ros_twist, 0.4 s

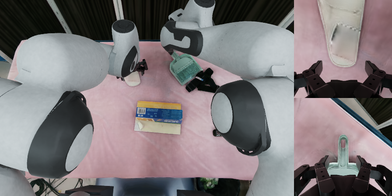R 717 -126 87, 15 14 -98, 65 -76 -1, 56. L 575 77 54, -1 0 -100, 36 -93 0, 85. Camera 158 -19 834, 37 3 -93, 5 -100 -1

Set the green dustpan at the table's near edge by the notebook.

right_twist: {linear: {x: 0.001, y: 0.001, z: -0.005}, angular: {x: 0.00, y: 0.00, z: 0.00}}
right_gripper: {position: 0.056}
left_twist: {linear: {x: 0.001, y: 0.000, z: 0.001}, angular: {x: 0.00, y: 0.00, z: 0.00}}
left_gripper: {position: 0.085}
